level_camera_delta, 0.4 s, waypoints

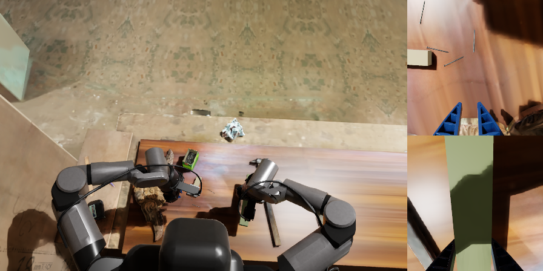R 209 1194 250, 0 100 -5, -98 1 22, 35. L -81 1178 265, 25 96 -10, -28 -3 -96, 16. Camera 1326, 2 91 41, 100 -2 0

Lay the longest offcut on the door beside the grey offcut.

R627502511499483500465 L569545476507505529499
